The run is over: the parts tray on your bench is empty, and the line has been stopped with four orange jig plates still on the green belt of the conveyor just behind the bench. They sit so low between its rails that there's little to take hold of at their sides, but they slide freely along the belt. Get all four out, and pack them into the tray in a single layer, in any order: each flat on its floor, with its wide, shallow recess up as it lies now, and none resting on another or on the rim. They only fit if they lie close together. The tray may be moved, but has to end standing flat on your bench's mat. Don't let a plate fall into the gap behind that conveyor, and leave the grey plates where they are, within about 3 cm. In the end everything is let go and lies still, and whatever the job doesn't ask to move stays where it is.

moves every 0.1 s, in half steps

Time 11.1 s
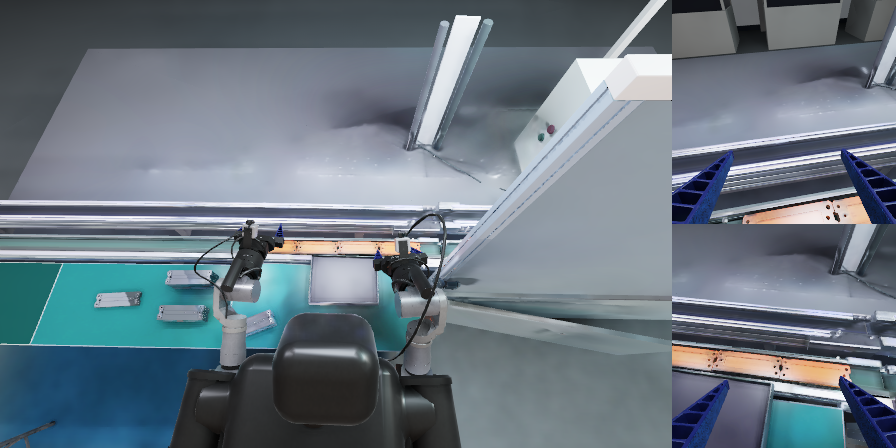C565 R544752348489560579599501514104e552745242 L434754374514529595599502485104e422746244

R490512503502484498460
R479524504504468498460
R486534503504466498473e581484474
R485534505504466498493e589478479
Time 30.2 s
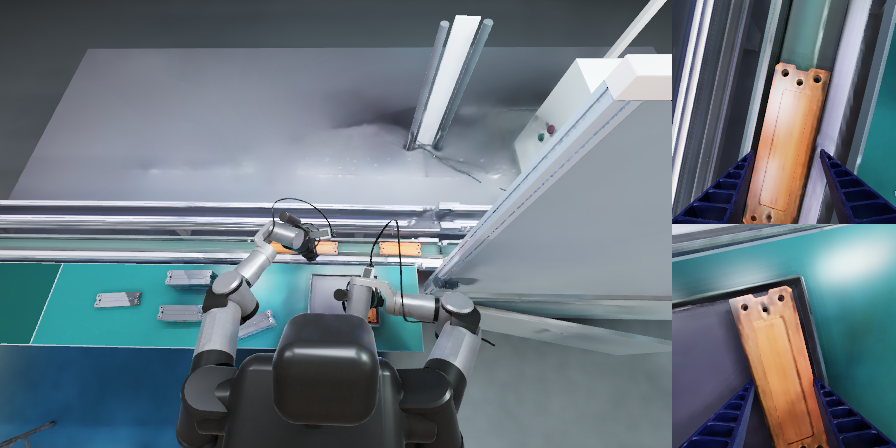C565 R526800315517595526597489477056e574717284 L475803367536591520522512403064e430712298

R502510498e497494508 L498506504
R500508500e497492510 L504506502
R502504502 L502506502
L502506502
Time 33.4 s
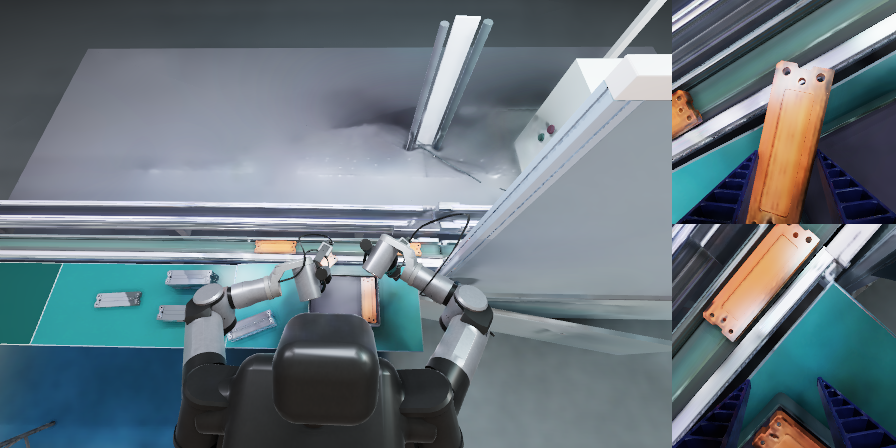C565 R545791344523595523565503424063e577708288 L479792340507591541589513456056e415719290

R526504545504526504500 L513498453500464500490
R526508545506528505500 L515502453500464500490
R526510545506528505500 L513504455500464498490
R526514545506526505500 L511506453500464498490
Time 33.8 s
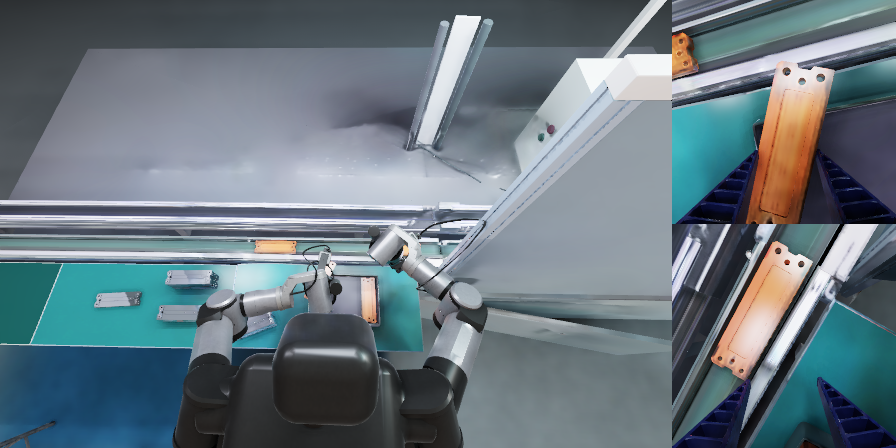C565 R551794353525595521548507413063e573709290 L480793331496591541598513483056e422725287

R525516547506526505500 L511506453500464500490
R526516543504524504500 L510506457500468500490
R520512536504520504500 L507506467500472500490
R515510528504516502500e475508505 L503506474502476500490e519496506
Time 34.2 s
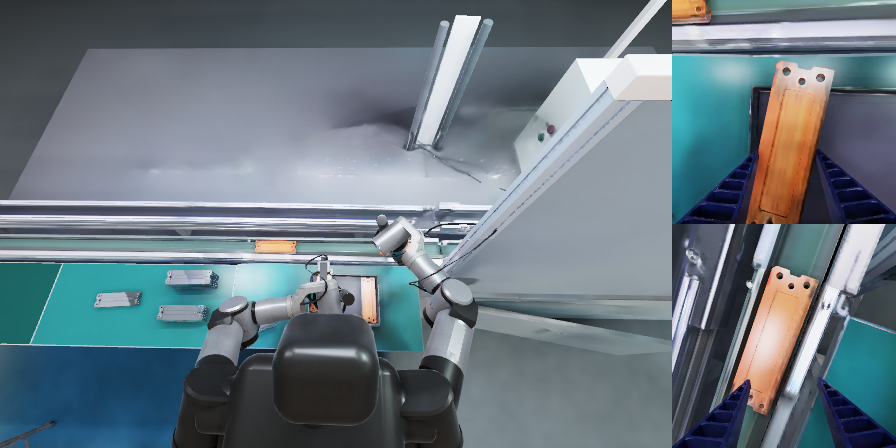C565 R556797360526595520534510407063e568709292 L482794322486591539599512506056e428729284

R507506515502508502500e484508502 L504502484502488500490e508484519
R505506511502508502500 L501498492502492502490
R509508513502508502500 L503500492502490500490
R504506517502508502500 L505502488500490500490
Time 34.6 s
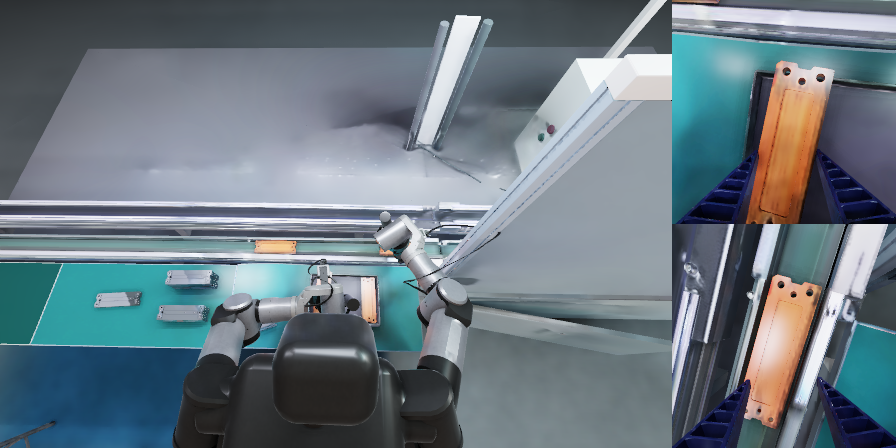C565 R558798363526595519528511405063e565710293 L483795319483591538598512514056e431728286

R505504515502506502500 L501502490500490500490e506484517
R503502512502506502500 L501500492500492500490e504476523
R503502510 L500498498502494500490
R501502510502504502500 L503500494502494500490
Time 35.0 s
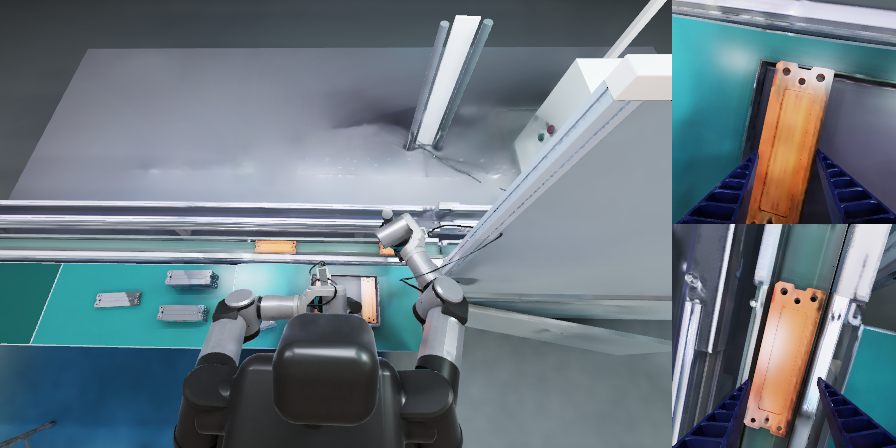C565 R559799365526595519524512404063e562710294 L483795317481591537597512520056e432725288

R503504510502506502500 L503500492502492500490e509484515
R499502508 L502500496e506474523
R495500506 L499496506
R496500504 L500498504
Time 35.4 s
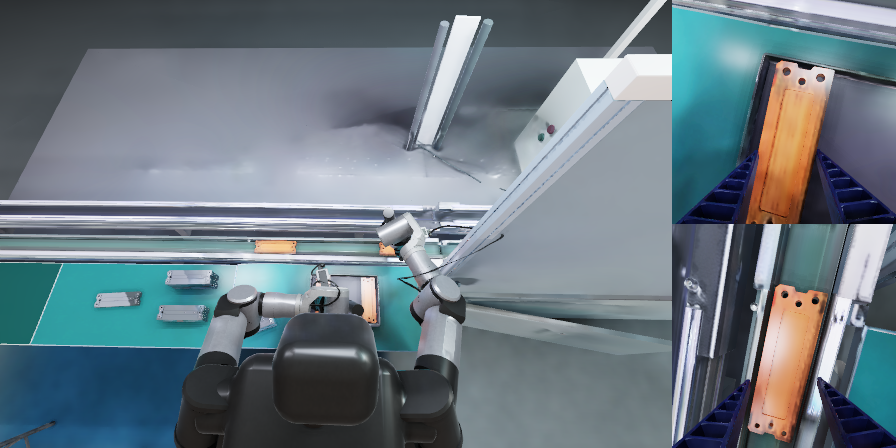C565 R560800366526595518522513403063e561709295 L483795316480591536596512523056e433723291

R496498502
R496498502
hold
hold
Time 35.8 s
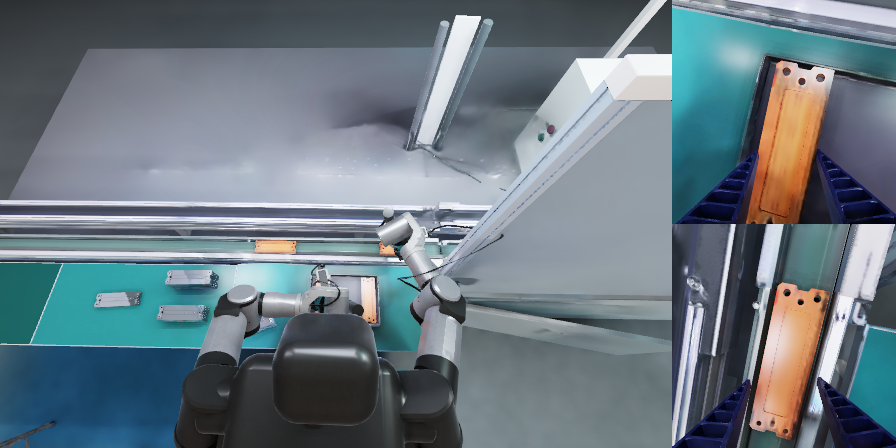C565 R559799366526595519522513403063e561709295 L483795316480591537596512523056e433723291

hold
R500504500 L496500500
R502506500 L492502499
R502508500 L488504499
R500506500 L490504499e492474519
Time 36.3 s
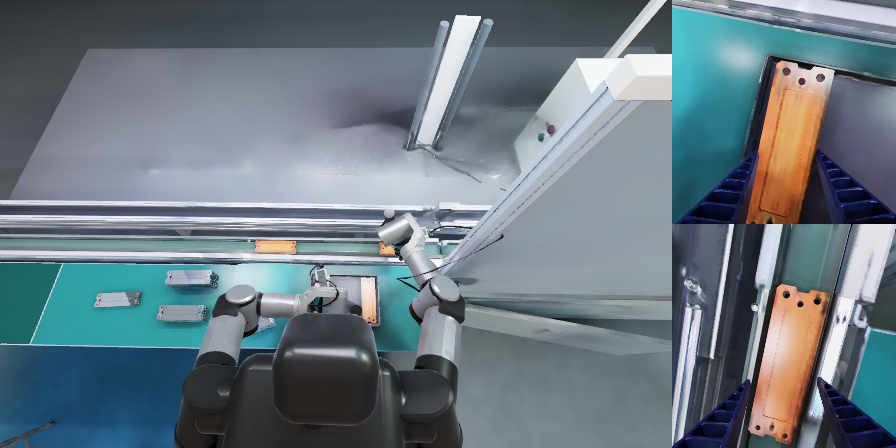C565 R560800366526595519522513403063e560710295 L482796316480591536596512524056e431722291

R500504500 L490504499500502500490e494468523
R500506502 L489500505
R500506500 L490506499
R498504502 L494504497
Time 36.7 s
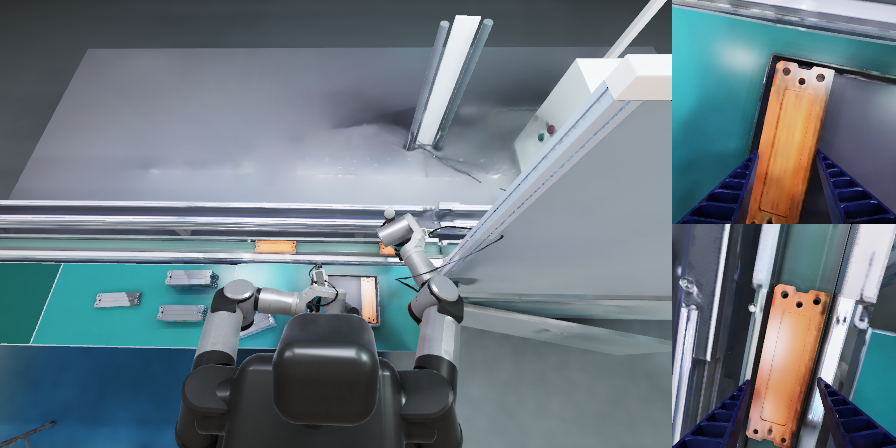C565 R560802366526595518522513403063e559710295 L480797316480591537597512522056e430719294

R500504502 L496508500e503480514
R500504502 L498510500e504478517
R500504502 L495508506
R500502502 L496508502
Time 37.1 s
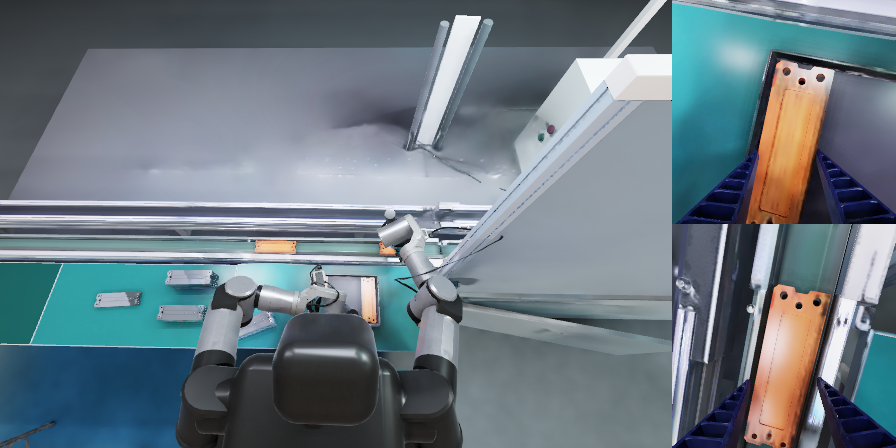C565 R560803366526595518522513403063e559710295 L480798316480591537597512522056e431716296

R500504502 L496510502
R500504502 L498512500e505488507
R500504502 L498512500e507486509
R500502504 L498506504
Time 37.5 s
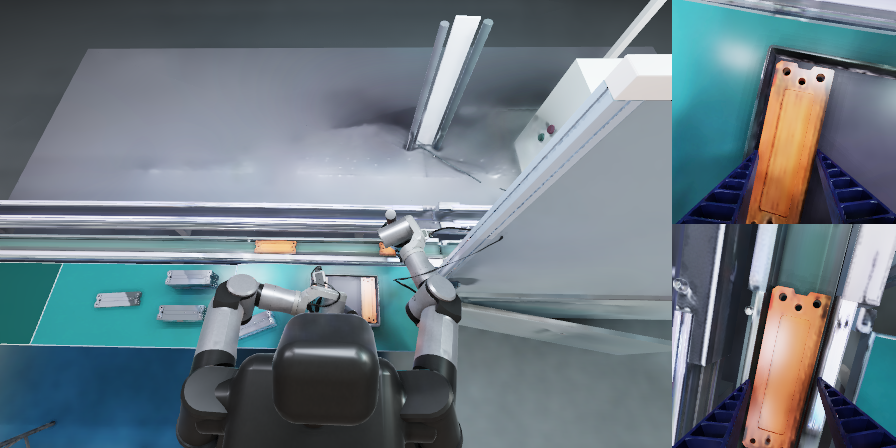C565 R561804366526595518522513403063e558710295 L480800316480591537597512522056e431715296

R500506504 L498506502
R500508504 L500508502
R500506502 L498506502
R500504502 Le503488506
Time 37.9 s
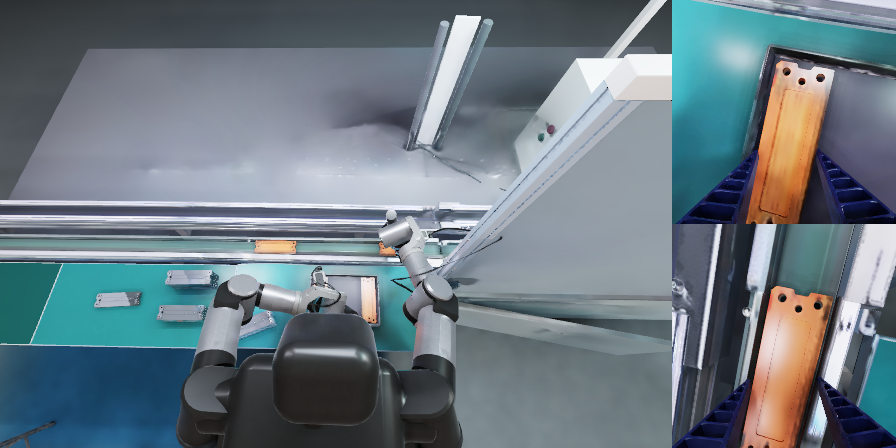C565 R561805366526595518522513403063e556710295 L480801316480591537597512522056e432715296

R498504502 Le505486509
R498506502 L498498504
R498506502
R500500500 L500500500
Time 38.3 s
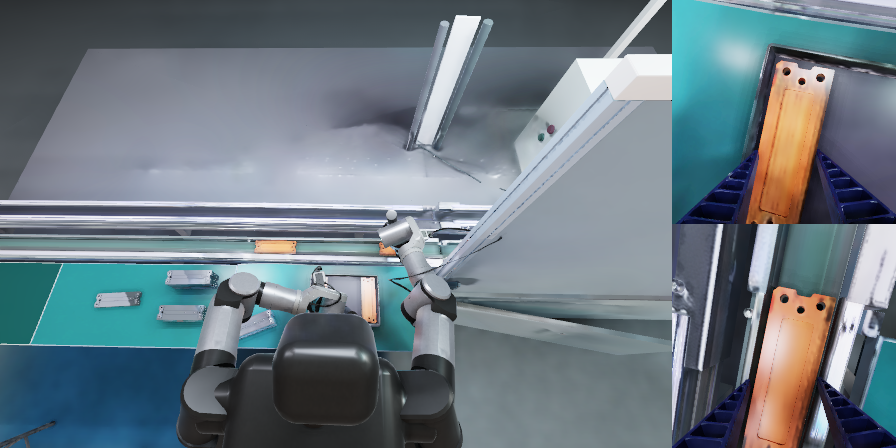C565 R561806367526595519522513403064e555710296 L480801316480591537597512522056e432713297

R500500500
hold
hold
hold
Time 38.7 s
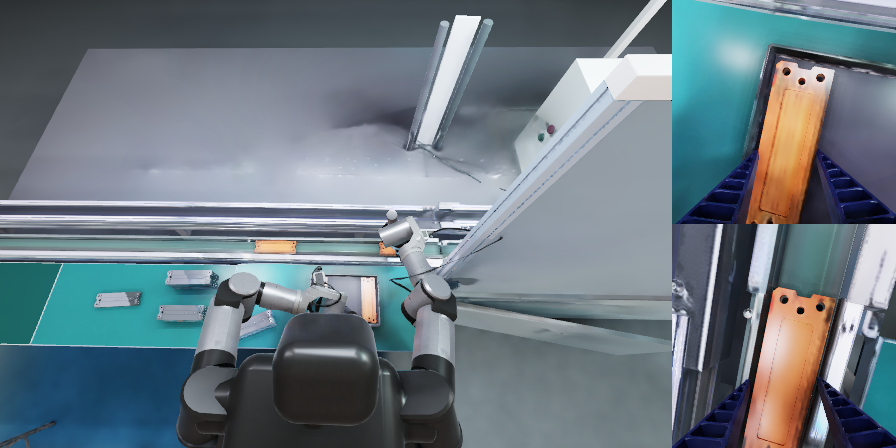C565 R562806367526595519522513403064e555710296 L480801316480591537597512522056e432713297

hold
R498500500500500500460 L500500500500500500514
R498502500500500500460
R500502500500500500460
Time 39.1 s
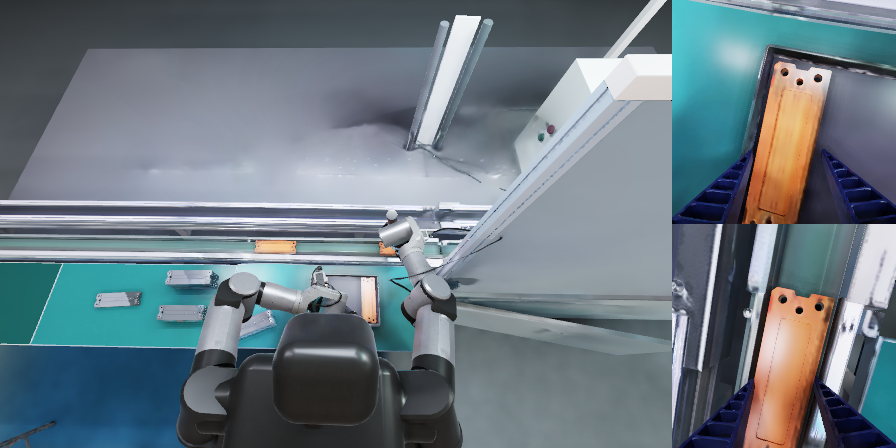C565 R562806367526595519522513403056e556710295 L480801316480591537597512522067e432713298

R500502500500500500460 L498502500500500500492
R498476498500500500460 L494472503500498500500
R499450494 L491442507500496500500e488460521
R489448489502486498490 L481448528501484494505e474458519
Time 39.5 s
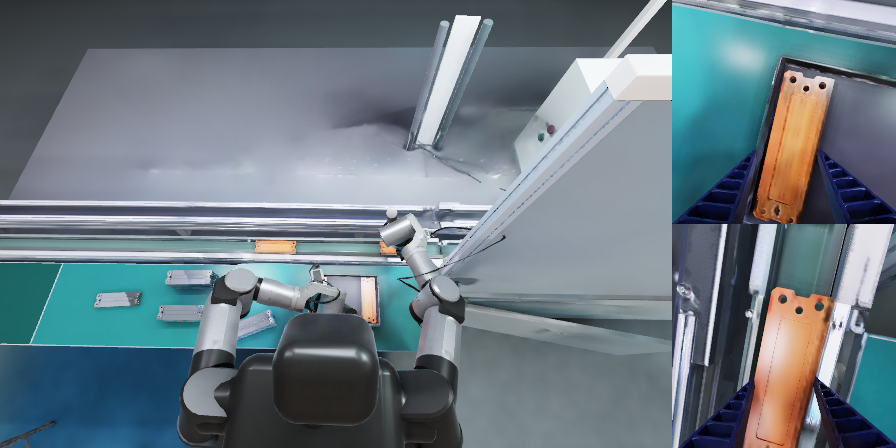C565 R561800365525595519522513403056e562710294 L478795317479591536596512526060e430709299

R472464479502474500490 L465470547503476490505
R474482477500478500490 L466486541503478492500
R473486473500476500490 L475492532501482492500
R465488466500468498490 L472496533499480492500
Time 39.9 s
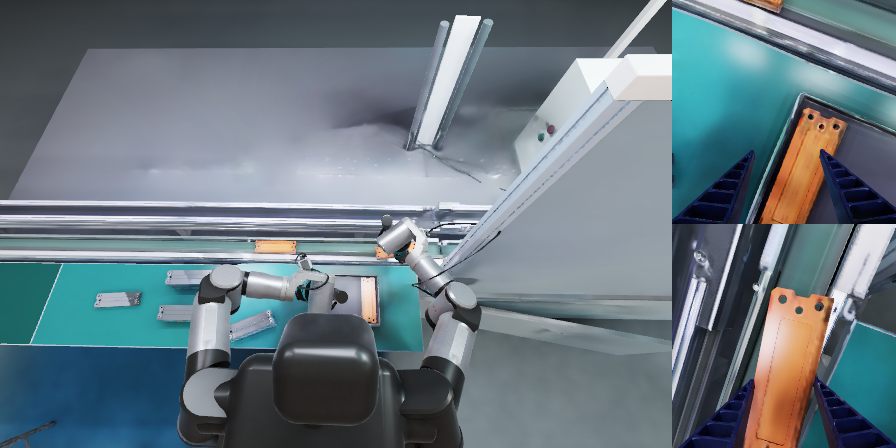C565 R555796360521595523539513409056e571710290 L471792326478592534591507540064e423706300

R460488460500462498490 L466494541501476494500
R458488459500462500490 L468494539501476492500
R460488460500462500490 L468494539501476492500
R458488457500462500490 L466494541501476492500
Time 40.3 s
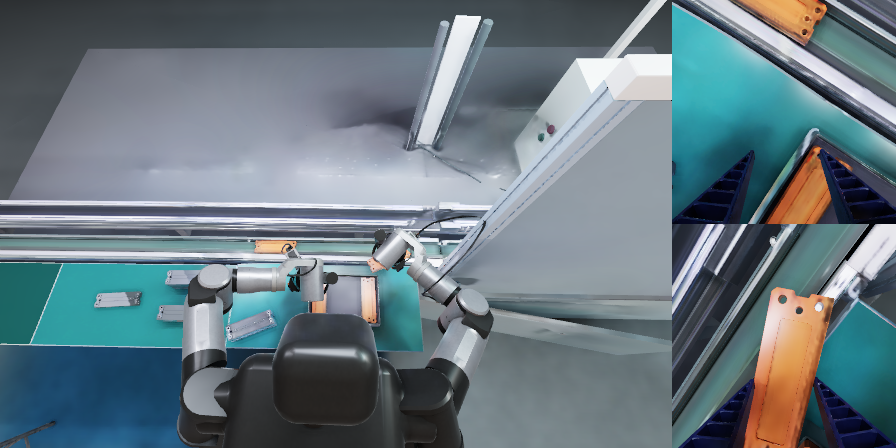C565 R547794352515595528562513423056e578711285 L464790334477592531583502556064e418704300

R458490459502464500490e520510478 L468496539501476492500
R458492459502464500490e516512480 L464498540501476492500
R458494459500464500490 L466498541501476492500
R460492462500464498490 L466498541503476494500
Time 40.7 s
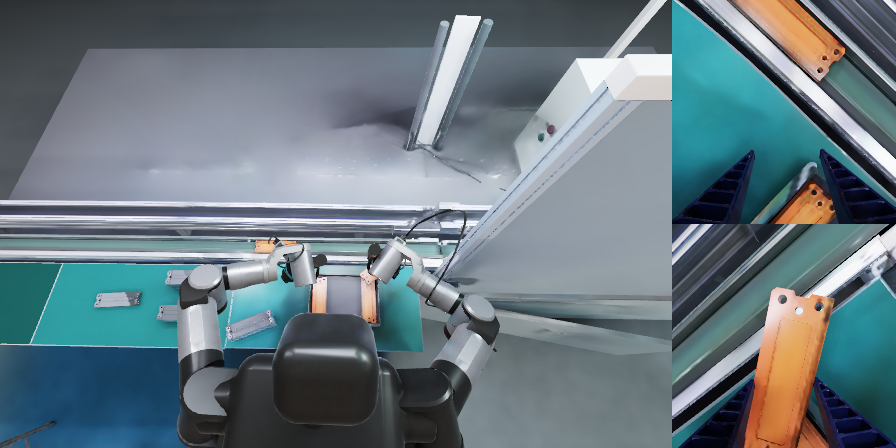C565 R538792343507595531580513442056e582712282 L456789342477593528572498569064e414703299

R460496460500464498490 L468502539503478494500
R460498460502462500490 L466504539501478492500
R460500460502462500490 L464506540501476492500
R460502460500464500490 L463508542501476492500
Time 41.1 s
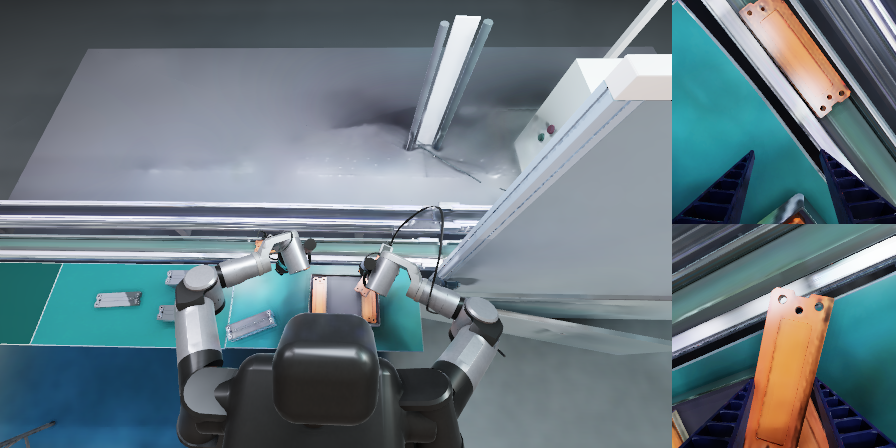C565 R529792335498595532593513466056e584712280 L449790350477594525560494580064e412702299

R460504460500464500490 L466510541501476492500
R460506460500464500490 L464512540503476494500
R460506460502464498490e497514492 L466516541501476494500
R458506461502464500490e495516491 L468518539501476492500
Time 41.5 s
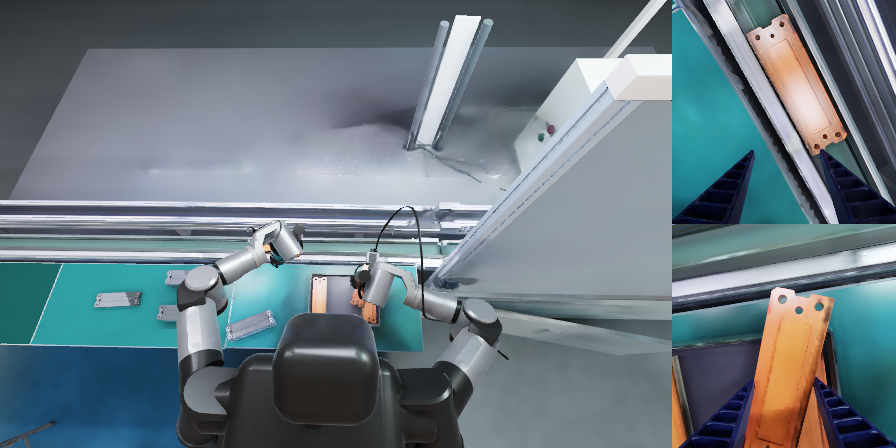C565 R521794327491595531599513491056e584713279 L442793359477595521545491589064e414703299

R460506460500466500490 L468516537503478492500
R467504468500472500490 L473516529501482494500
R472504475500478500490 L479514524500486496500
R483500488502488500490 L488506515500492498500
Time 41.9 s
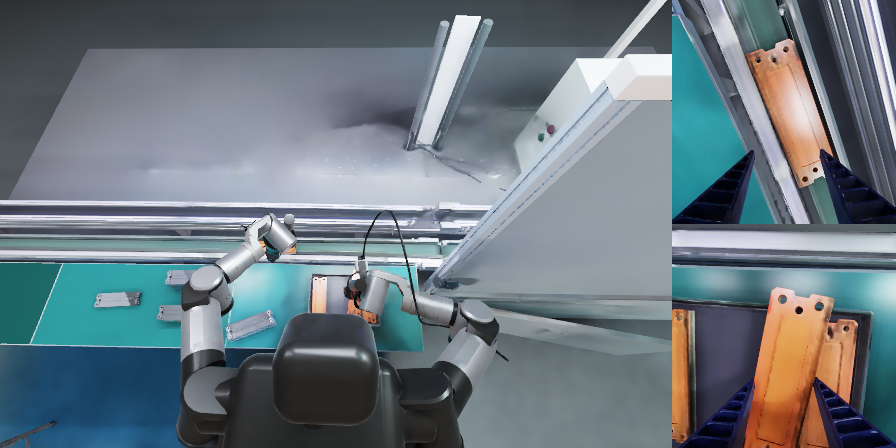C565 R515795321485595528599513509056e583715279 L436796364478596519534489593064e416705299

R487500491502490500490 L493504513500494498500
R485500490500488500490 L494504516500494496500
R485500488500488500490 L492504515502492496500
R487498493502490500490 L493504513502494498500
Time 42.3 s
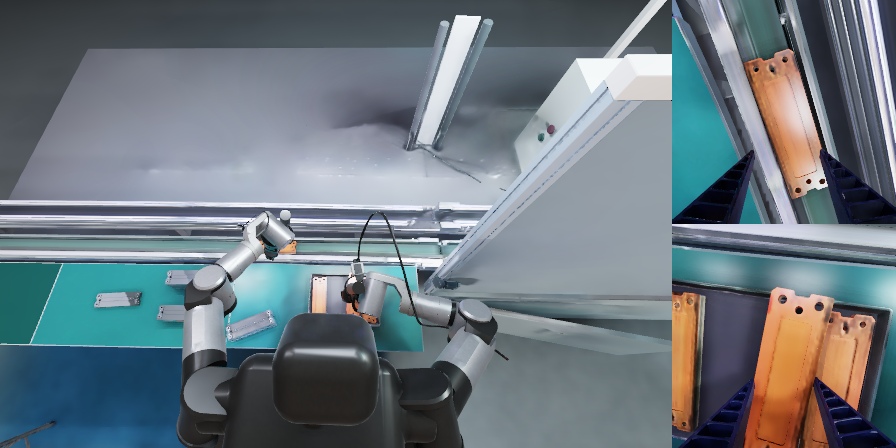C565 R513796318484595527598513516056e582715279 L434797367478596519529488595064e418705300

R491500493502492500490 L497504510500496498500
R488500495502492500490 L497502510500496498500
R490500495500492500490 L497502512502496498500
R490498495500492500490 L497502510502496498500
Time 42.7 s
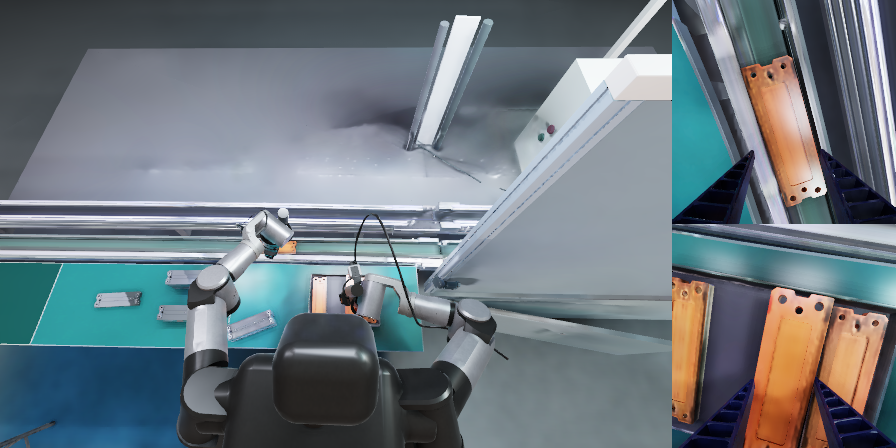C565 R511796317482595526597512521056e582715279 L433798368478596518526488596064e420705300

R492498497 L499502508
R494498499 L501500506
L504498502
L504498502
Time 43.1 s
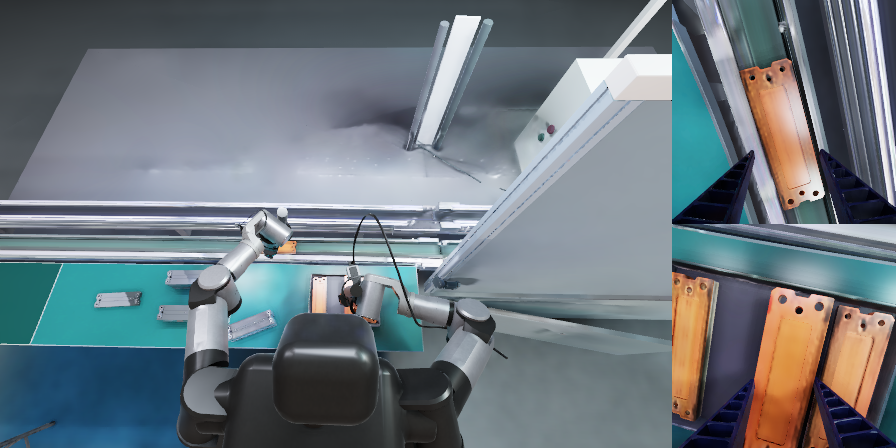C565 R510796316482595525597513522056e581715279 L433798369478596518526488596064e421705300

L504500502
hold
hold
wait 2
R500504500 L500502500
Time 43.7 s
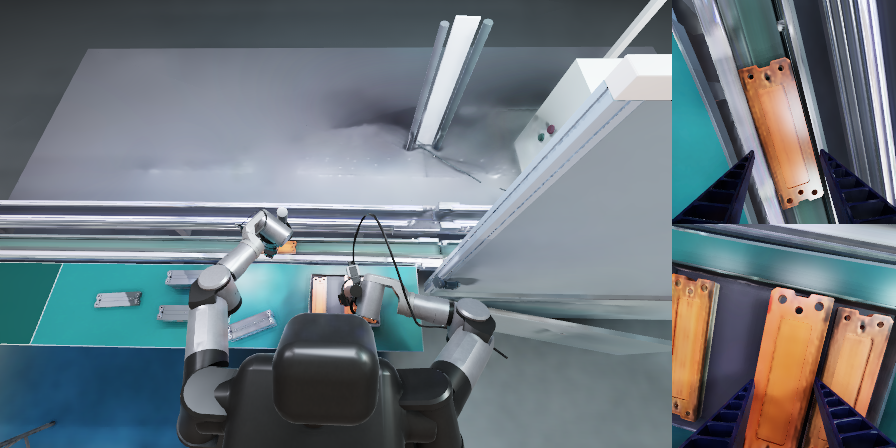C565 R510796316482595526597512523056e581715279 L433798369479596518526487596064e421705300

R500510498 L500506500
R500512498 L498510500
R500510496 L498508500
R500510498 L496508500
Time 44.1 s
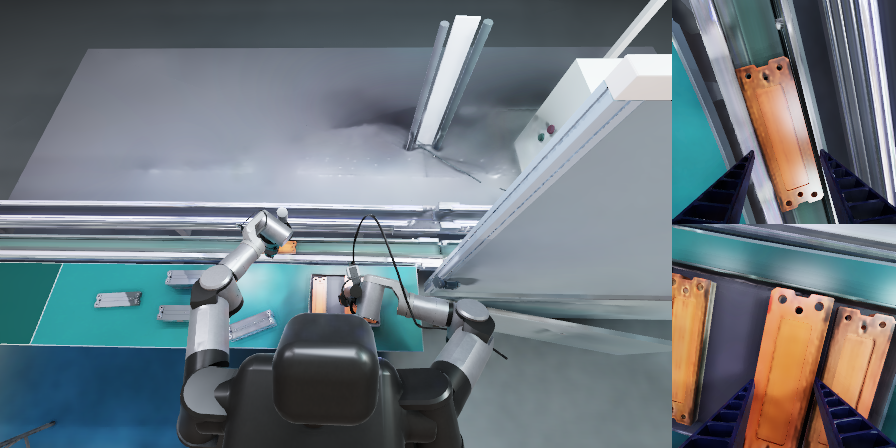C565 R510797316482595526597512523056e581716279 L433799369479596519526487596064e422706300

R498512498 L496510500
R500514498 L496510500
R500510498 L498508498
R500510498 L498510498
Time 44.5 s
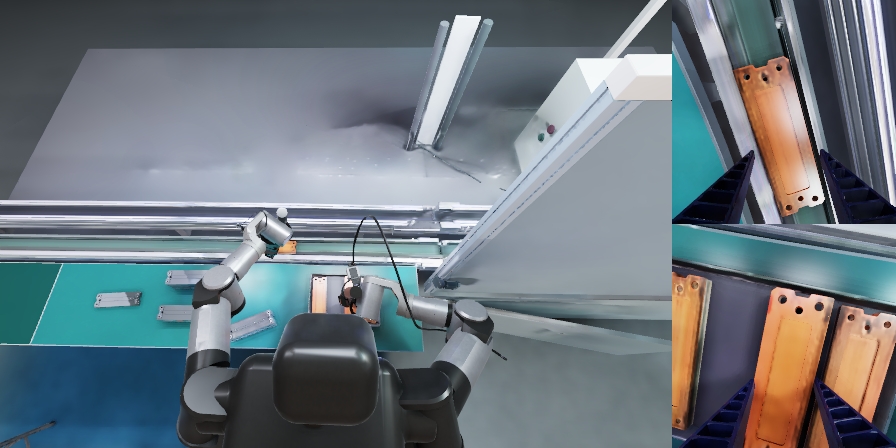C565 R510799316482595526597512523056e581716279 L433800370479596519526487596064e424706300

R498512500 L496512498
R500514498 L494512497
R502512498 L496512500
R500508498 L496512500
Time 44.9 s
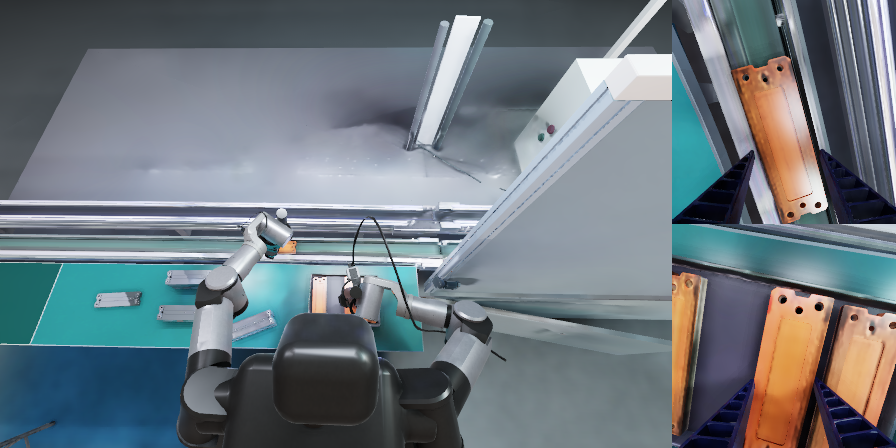C565 R510801316482595526597512523056e580717278 L432802370479596519526487596064e425707300

R500506498 L496510500
R498504498 L496508500
R500504498 L500508498
L498508498
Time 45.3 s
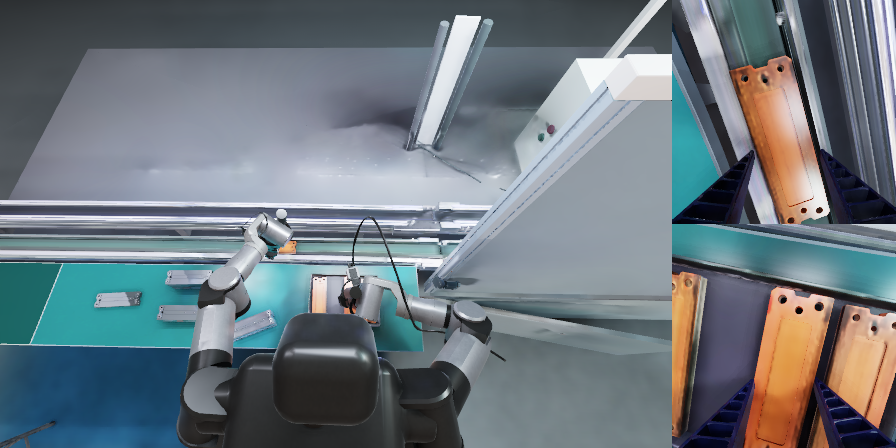C565 R510802316482595526597512523056e580717278 L432804370479596519526487596064e427708300

L498508498
L498508498
L498508498
R500500500 L500500500
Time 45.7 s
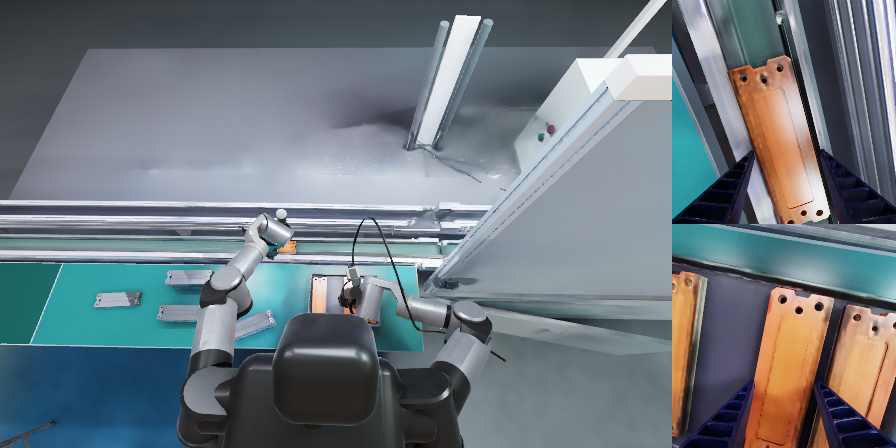C565 R510802316482595526597513523056e580717278 L432804370479596519526487596064e428708300

hold
hold
hold
R500500500500500500514 L500502500500500500460
L500502500500500500460
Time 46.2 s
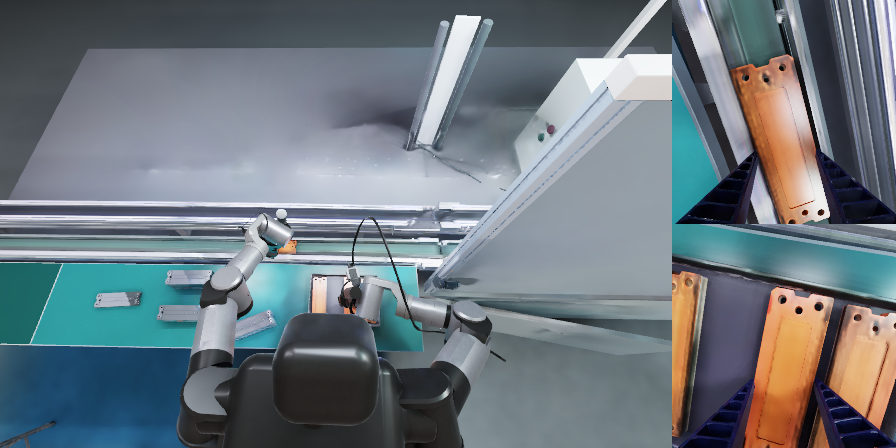C565 R509802316481595526597513523061e580717278 L432804370479596519526487596056e428708300

L498502500500500500460
R504502500500500498493 L498502500500500500460
R506474501500500498492 L500474496500502500460
R506446503500500500495 L501446494
